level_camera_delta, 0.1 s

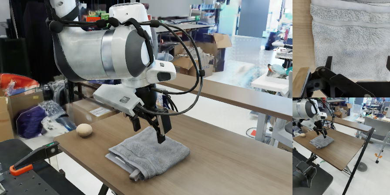R 8 338 612, 14 98 15, -70 0 71, 89. Camera 400, 0 35 94, 100 0 0

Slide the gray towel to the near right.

R501513504500500500499
